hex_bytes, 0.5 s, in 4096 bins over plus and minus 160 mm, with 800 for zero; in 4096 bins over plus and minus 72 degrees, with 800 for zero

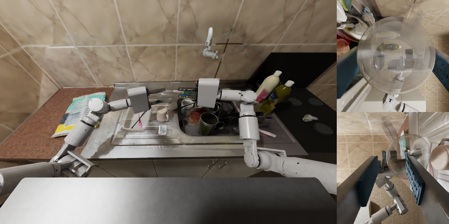R 66 386 480, -94 15 29, 15 99 -5, 33. L -32 423 496, 94 3 34, 4 -100 -3, 73. Base. Head 0 49. Camera 614, 0 75 66, 100 0 0

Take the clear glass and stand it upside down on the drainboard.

86F9F966754071E64AA8DB5474E539A8280695D48C8008007FF800800
